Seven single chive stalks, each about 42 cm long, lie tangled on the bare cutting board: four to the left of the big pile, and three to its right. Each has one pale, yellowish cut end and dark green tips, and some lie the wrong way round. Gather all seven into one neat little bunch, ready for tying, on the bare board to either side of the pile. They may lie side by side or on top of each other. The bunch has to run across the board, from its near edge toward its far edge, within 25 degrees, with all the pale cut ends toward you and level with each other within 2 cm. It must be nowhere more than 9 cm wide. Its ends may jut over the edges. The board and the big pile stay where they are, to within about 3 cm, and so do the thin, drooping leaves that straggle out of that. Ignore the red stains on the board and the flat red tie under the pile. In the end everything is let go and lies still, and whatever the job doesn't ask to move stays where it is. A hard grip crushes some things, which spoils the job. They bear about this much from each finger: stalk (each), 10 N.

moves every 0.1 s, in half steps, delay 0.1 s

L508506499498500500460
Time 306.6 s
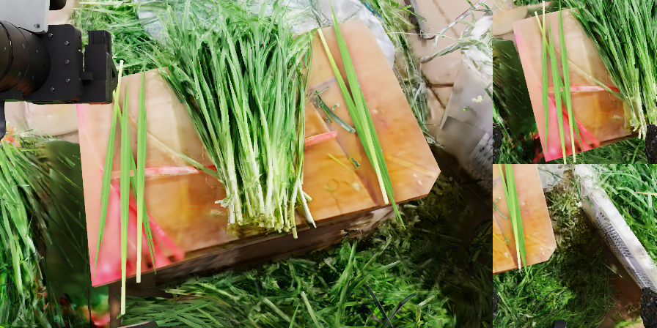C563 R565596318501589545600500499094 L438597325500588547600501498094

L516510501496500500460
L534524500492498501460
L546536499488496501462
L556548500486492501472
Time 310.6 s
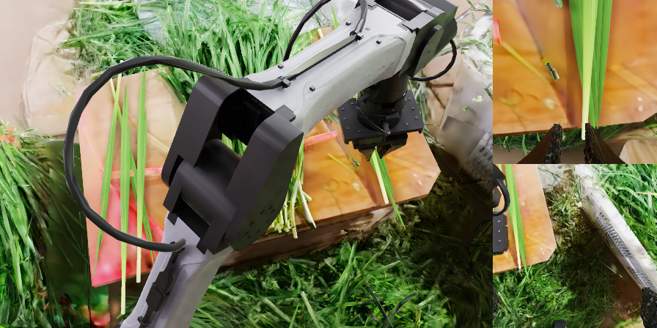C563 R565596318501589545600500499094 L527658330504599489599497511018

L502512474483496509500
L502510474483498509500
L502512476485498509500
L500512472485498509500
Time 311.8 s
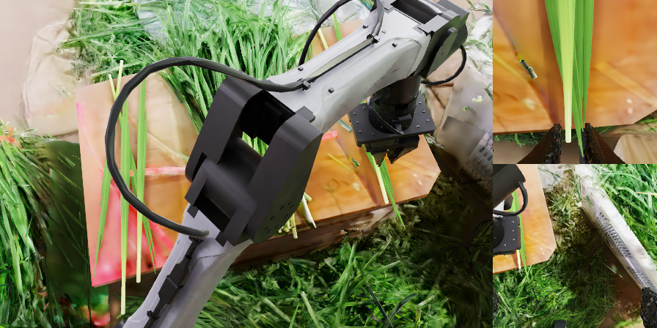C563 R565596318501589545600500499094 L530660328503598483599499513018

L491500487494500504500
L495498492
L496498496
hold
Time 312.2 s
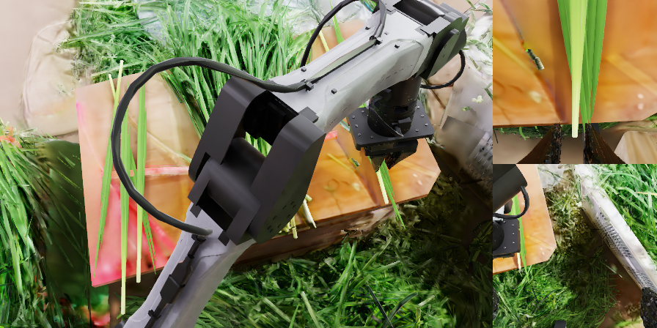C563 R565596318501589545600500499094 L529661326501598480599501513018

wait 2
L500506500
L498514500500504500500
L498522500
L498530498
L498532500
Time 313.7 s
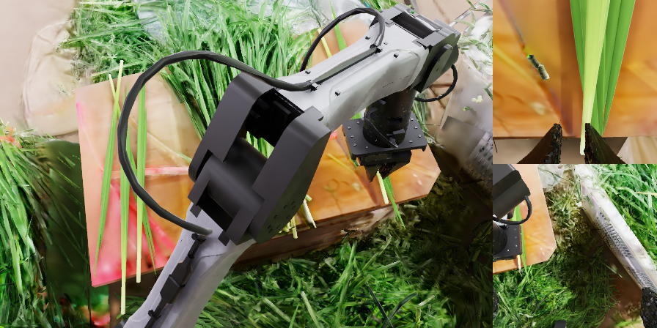C563 R565596318501589545600500499094 L528666325500598478599503513018

L507518508506504496500
L505518508504504496500
L507512510506504496500
L507510512506504496500
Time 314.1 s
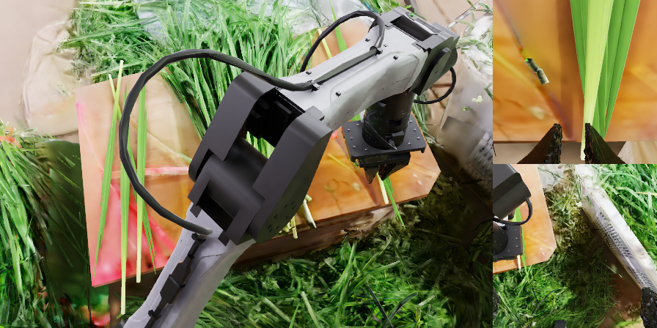C563 R565596318501589545600500499094 L528667325500598478599503512018

L507508510504504496500
L505506508
L505504508
L504504506
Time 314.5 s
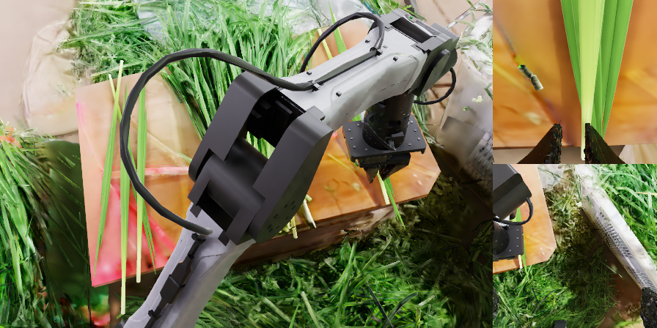C563 R565596318501589545600500499094 L528668325500598479599502511018

L504502506
L502502506
L502500504
L502502504
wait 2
L500498502
L500496502
L502490502
L502484502
L506482504
L511480507
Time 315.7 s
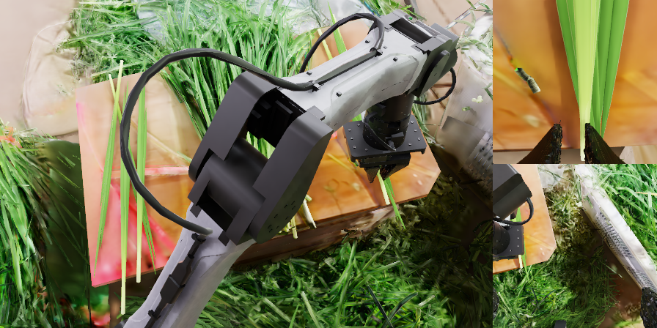C563 R565596318501589545600500499094 L529668325501598479599501510018

L512480507
L506486502
L500492494496500504500
L495492492496500506500
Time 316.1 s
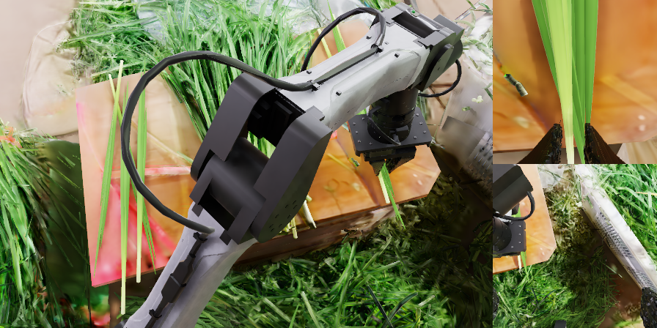C563 R565596318501589545600500499094 L531667327503598482599499510018

L495490492496500506500
L495488490496500504500
L495488490496500504500
L493492486494500506500
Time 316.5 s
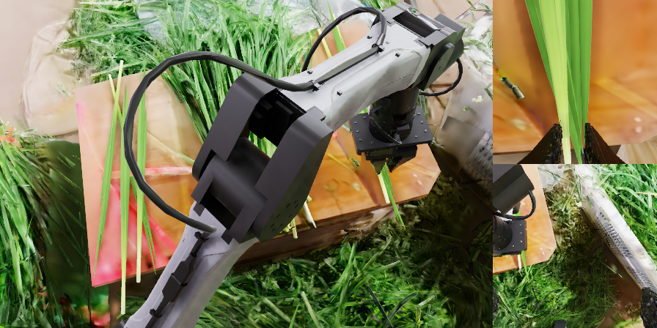C563 R565596318501589545600500499094 L532666328504598482599498510018

L491492487494500506500
L489496487494500506500
L489500489494498506500
L492502495
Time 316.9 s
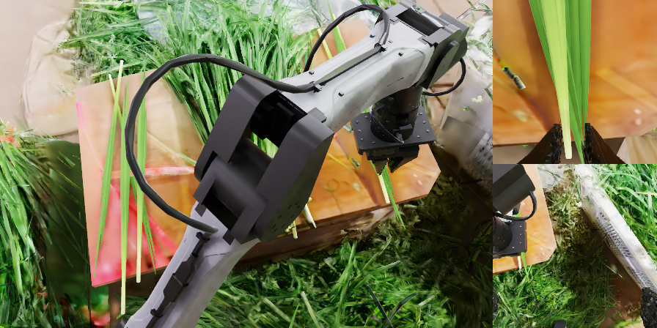C563 R565596318501589545600500499094 L531665327502598480600500510018

L496502498
hold
hold
hold
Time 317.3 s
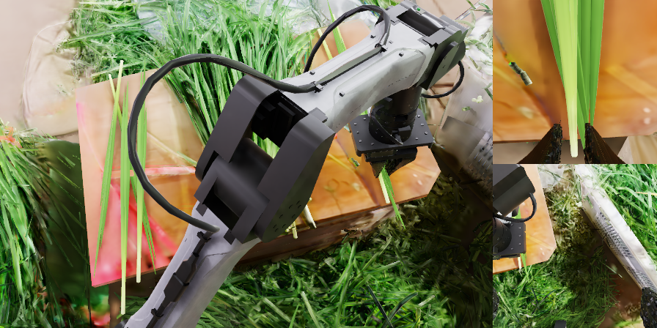C563 R565596318501589545600500499094 L530665326501598479599501510018

L500506502
L500512502
L500512502
L500516502
L500522502
L500524502
L500526502
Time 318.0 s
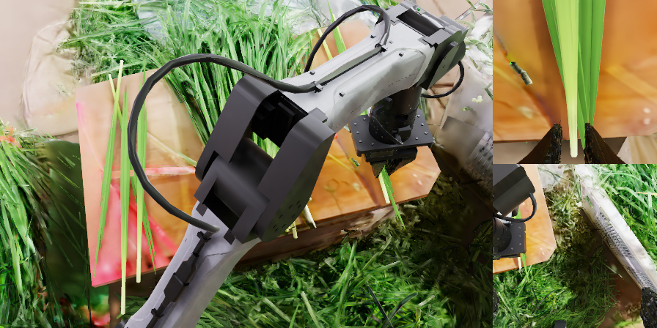C563 R565596318501589545600500499094 L530666326500598479599502510018

L500524504
L500522504
L502520504
L502518504
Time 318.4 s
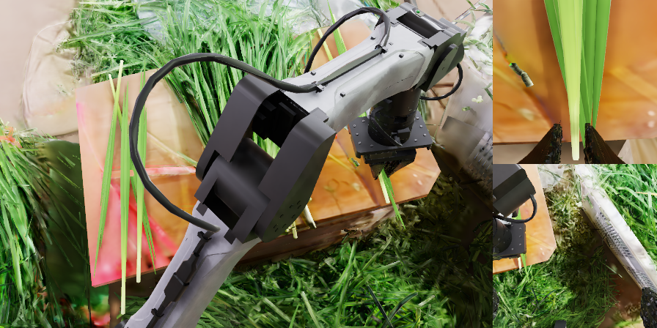C563 R565596318501589545600500499094 L530667326500598479599502510018

L502518506
L502514506
L502508506
L502504504
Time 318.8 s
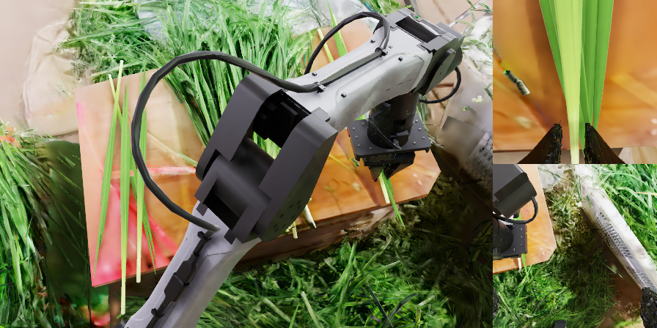C563 R565596318501589545600500499094 L530668326501598479599502510018

hold
hold
hold
hold
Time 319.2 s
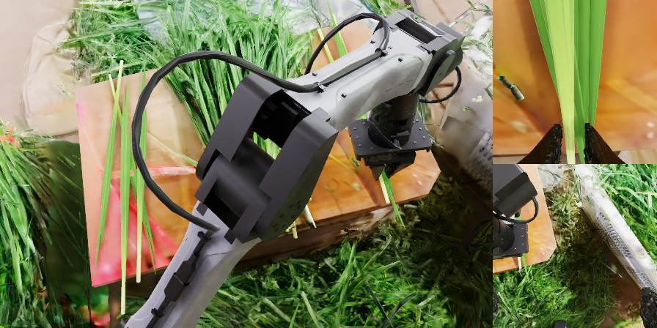C563 R565596318501589545600500499094 L531669326501598480599501510018

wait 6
L494498498
L492498499
L492496499
L496492500
L500492500
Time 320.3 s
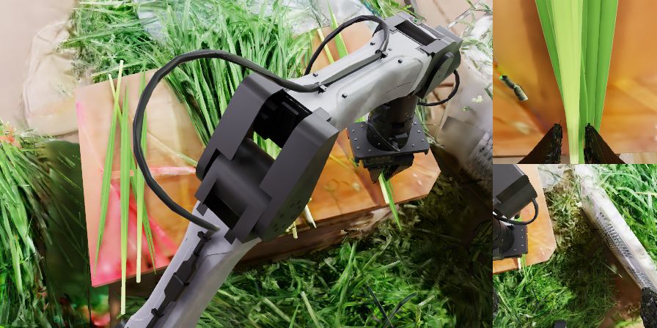C563 R565596318501589545600500499094 L530670326500598479599502510018

L500490502
L500490502
L500490502
L500490502
L500490502
L500490502
L500492502
L500492502
L500492502
L500492500
L500492500
L500492500
L500492500
L500490500
L500490500
L500490500
L502492500
L502494500
hold
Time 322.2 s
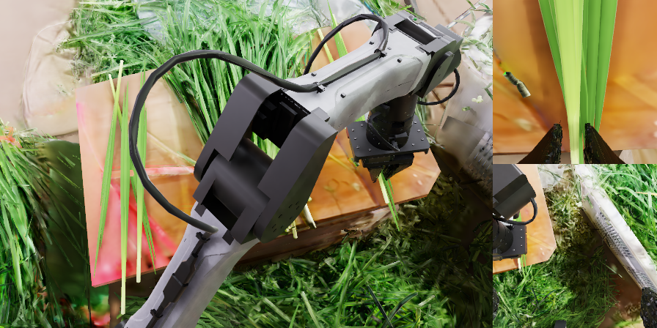C563 R565596318501589545600500499094 L530669326501598479599502510018

hold
hold
L500498500498500502490
L500498500498500502490
hold
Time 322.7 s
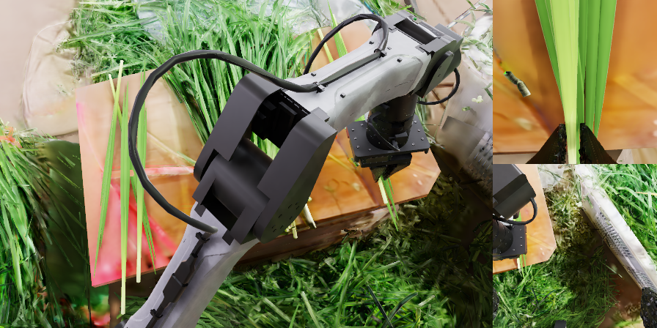C563 R565596318501589545600500499094 L530668325500598479599502510006

hold
hold
L500504502
L500500500
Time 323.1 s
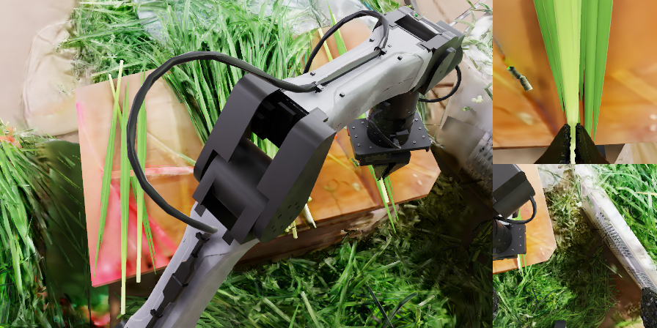C563 R565596318501589545600500499094 L530667326501598480599501510006

L500496500
L500478498
L498462498
L496458496
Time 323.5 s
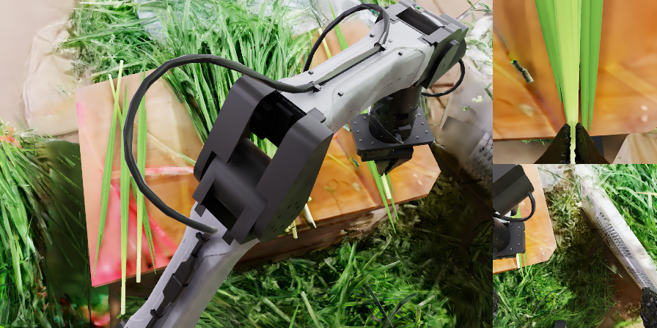C563 R565596318501589545600500499094 L531663327502598480599501510006

L493462492
L491482491494500504500
L491496491494500504500
L493506492
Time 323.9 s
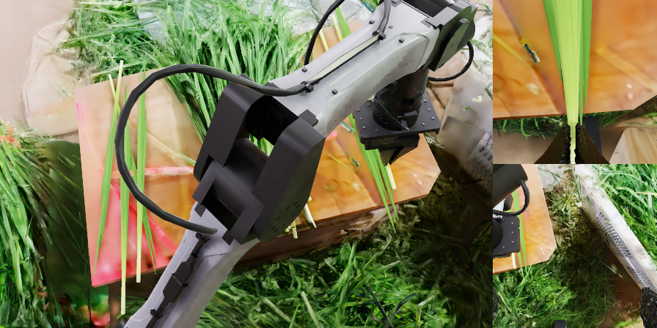C563 R565596318501589545600500499094 L531657327501598480599501510006

L496508494
L498508496
L500508498
L500508496
L500508498
L500508498
L500508498
L500508498
L500508498
L500508498
L500508498
L508504495500498498500
L518502495502494494500
L540496491505488484500
L562490492506482476500
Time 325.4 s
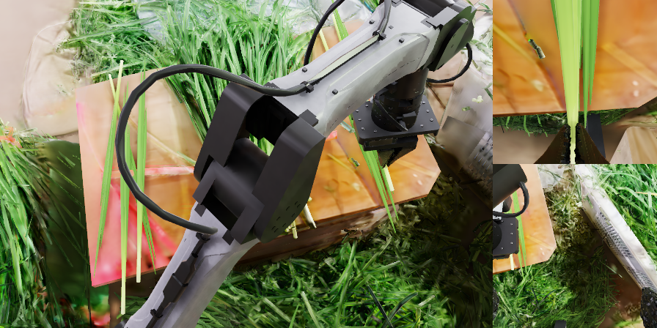C563 R565596318501589545600500499094 L530658326500598479599502511006

L590480490513478461500
L612464493521474451500
L614464496523472448500
L617462508525472446500
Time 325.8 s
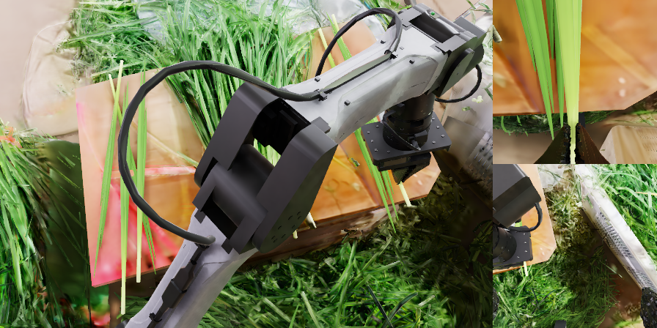C563 R565596318501589545600500499094 L539663320511597480598493520006

L593458518523478454500
L572472521519484461500
L558480522516488467500
L549482519514490471500
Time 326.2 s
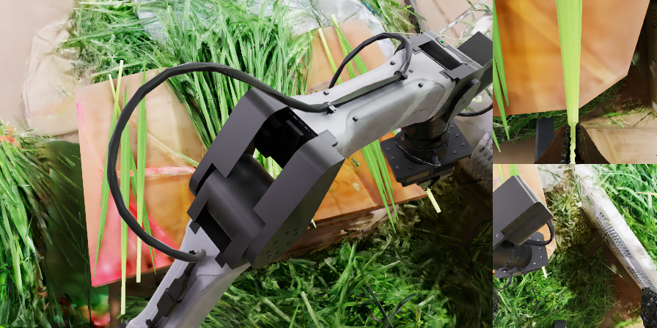C563 R565596318501589545600500499094 L546666320522597486595483527006

L547474517514492473500
L543472515512494475500
L539472513513496477500
L535474512511498479500
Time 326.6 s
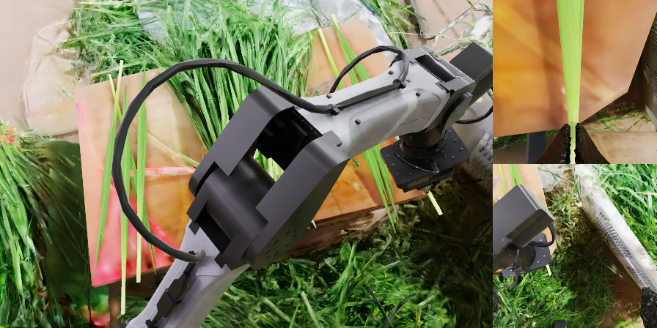C563 R565596318501589545600500499094 L548670321525596488594479529006

L533476510511498479500
L531474510509498481500
L531478508509498481500
L531482510509498481500
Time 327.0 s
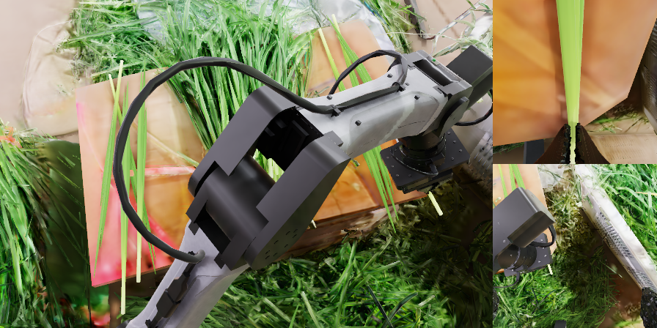C563 R565596318501589545600500499094 L548670321525596489593478528006

L531482510509498481500
L531482510509498483500
L531482510509498483500
L531482510509498483500
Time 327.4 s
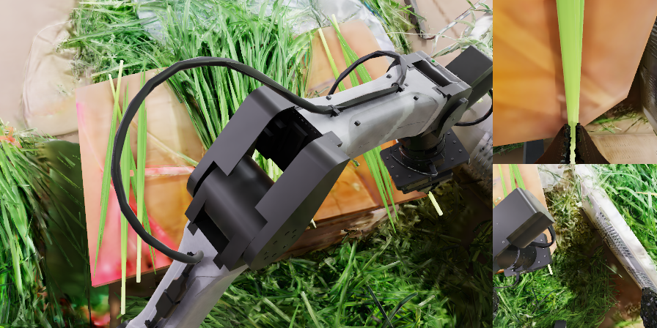C563 R565596318501589545600500499094 L548670321526596489593478528006

L531482510509498483500
L531482510509498483500
L529482510507498484500
L529482510507498486500
L529482510507500486500
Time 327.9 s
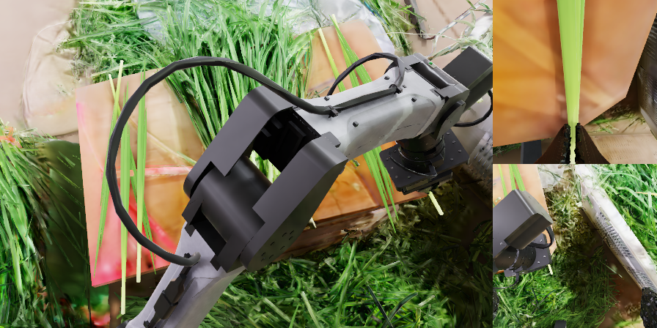C563 R565596318501589545600500499094 L549670321528595491592475530006

L523484509505500490500
L512484505504502494500
L498488504
L490490505
